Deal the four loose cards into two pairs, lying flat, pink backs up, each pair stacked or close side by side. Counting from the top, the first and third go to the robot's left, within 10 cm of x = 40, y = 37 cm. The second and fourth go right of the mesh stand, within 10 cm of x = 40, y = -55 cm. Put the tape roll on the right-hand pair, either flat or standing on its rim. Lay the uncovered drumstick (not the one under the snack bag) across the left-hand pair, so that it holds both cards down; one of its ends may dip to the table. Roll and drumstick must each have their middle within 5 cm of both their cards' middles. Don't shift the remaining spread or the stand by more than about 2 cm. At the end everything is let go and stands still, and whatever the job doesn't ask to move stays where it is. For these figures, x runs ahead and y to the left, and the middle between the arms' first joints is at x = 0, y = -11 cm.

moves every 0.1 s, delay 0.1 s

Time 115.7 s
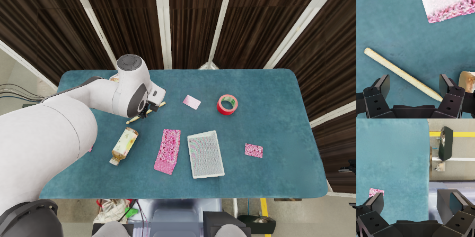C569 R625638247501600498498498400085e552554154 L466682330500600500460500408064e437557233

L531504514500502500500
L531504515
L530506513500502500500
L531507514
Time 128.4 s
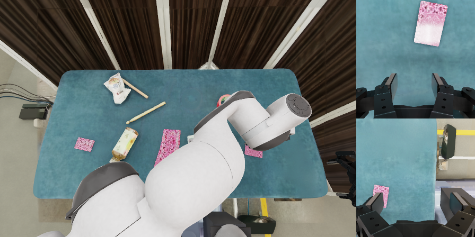C569 R619642254501600498499498400085e554552158 L571680296499600500497500400045e478577233

R482513527501500500460 L469492510500495499500
R481514527501500500460 L468494512500495499500
R481514527501501501462 L468497511500496499500
R482514527500501501471 L469499511500496500500
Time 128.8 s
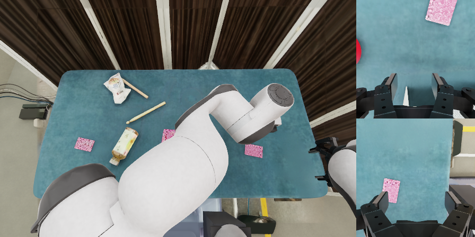C569 R612648265501600498499498400068e557550165 L559676301500600500504500400045e471570232

R482513528500500500480 L469500511500496500500
R481513528500500500489 L468500511500496499500
R481513528 L468500512500496499500
R483513527 L467500512500496500500
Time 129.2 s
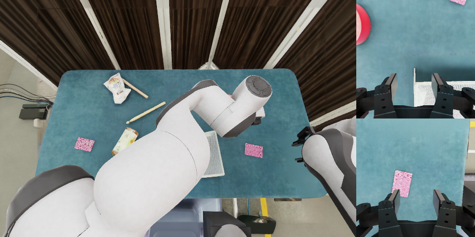C569 R604654276501600498499498400044e559548175 L546676307500600500511500401045e465566232

R482513528 L469500511500496500500
R481513528 L469500511500496499500
R482513528 L468500511500496499500
R483513528 L468500511500495500500
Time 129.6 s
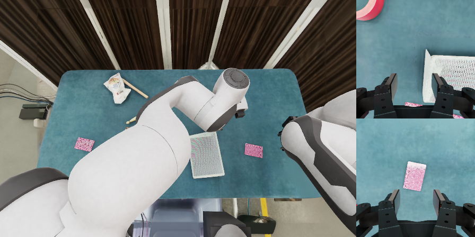C569 R596659287501600498499498400044e560546186 L532676312499600500517500401045e460563232

R482513528 L469500511500495500500
R481513527 L469500511500496499500
R481513527 L468500512500496499500
R482513527 L468500512501496500500
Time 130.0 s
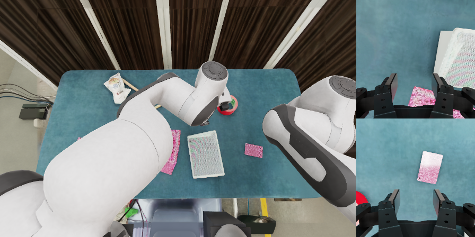C569 R589665298501600498499498400044e560547198 L519676318500600499524499403045e456561232

R482513528 L469501511501496500500
R482513528501500501500 L469502511500496500500
R482513528 L468504511500496499500
R482513527 L469505512500496499500
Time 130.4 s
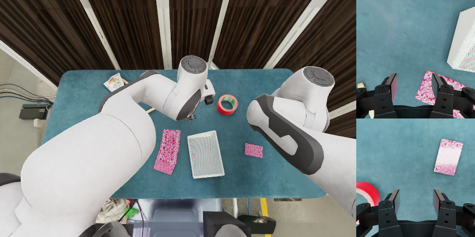C569 R581670309501600499499499400044e558549210 L506677324499600500530500405045e452560232

R482513528 L470507510500496500500
R481513528 L470508511500496500500
R482514528 L471511512501496499500
R482514528 L471513512500496499500
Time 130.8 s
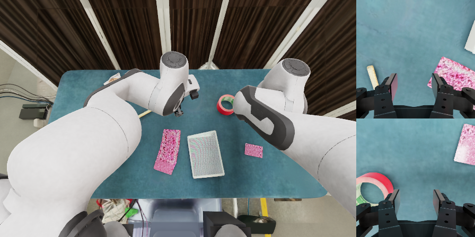C569 R574676321500600499499499400044e556552221 L493679329499600500536500407045e449560234

R482514528 L471515511500496500500
R482514527 L473514512500496500500
R484518524 L473514512501495500500
R487523521 L472514511500495499500
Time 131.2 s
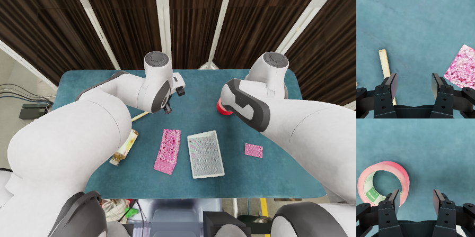C569 R566682331500600499499499400044e554557231 L481685334499600500542500409045e447562237

R493521512 L472514511500496499500
R497514506 L476512510500497500500
R499505501 L485509508
L490508505500499500500
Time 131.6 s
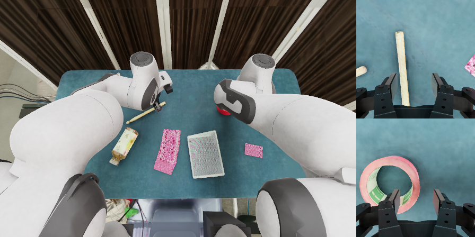C569 R564690336500600499499499400044e553562238 L470690338500600500547500412045e445564241

L490508504500498500500
L487509504
L491508504501498499500
L495506503
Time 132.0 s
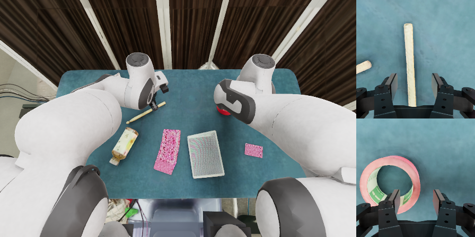C569 R563690336500600499499499400044e553562238 L465693340499600500549500413045e445566244

L496504502
L497505500500499500500
L498506501
L497508501500498500500
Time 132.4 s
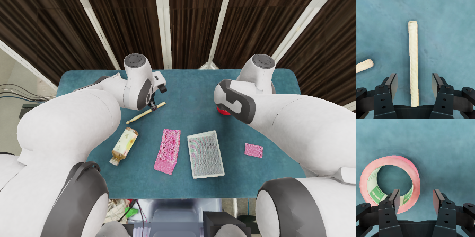C569 R563690336500600499499499400044e553562238 L464695341500600500550500414045e444567245

L497507501
L498503500
hold
hold
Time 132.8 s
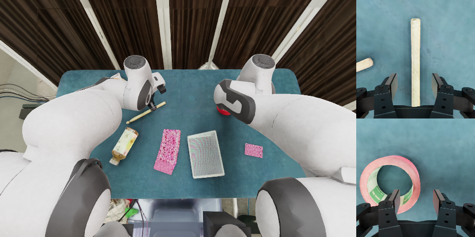C569 R563690336500600499499499400044e553562238 L463697341500600500552500414045e445568246

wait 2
R500505500 L498503498
R501509499 L495507496
R501520499 L493516494
R501526499 L492523494
R500525500 L496523498
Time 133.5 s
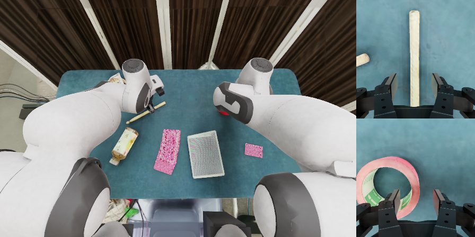C569 R564696335500600499499499400044e553564240 L461701339500600500552500414045e444568246

R500518500 L500519501
R500510501 L502511502
R500508500 L501509501
R500505501501500500482 L500505501500500500480
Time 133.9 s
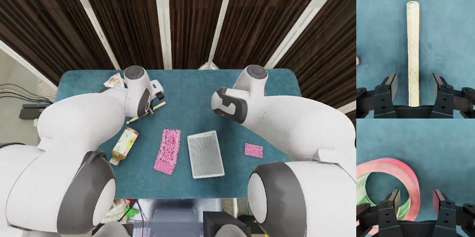C569 R564703335500600499499499400044e553567244 L460708339500600500552500414045e445571249

R500501501501500500482 L500502501500500500480
R500498500500500500460 L500500501500500500460
R500498499500500500469 L500500501500500500467
R500498499500500500478 L500499500500500500476
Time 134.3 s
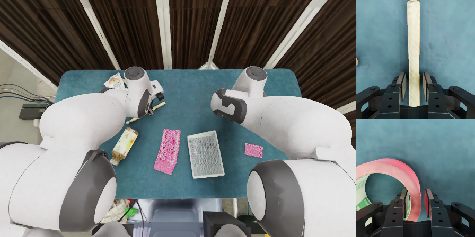C569 R564704335500600500499500400018e553568245 L460709339500600500552500414020e445572250

R500498499500500500486 L500499500500500500484
R500495500500500500486 L500496500500500500484
R500492500500500500486 L500493500500500500484
R500486500 L500486500
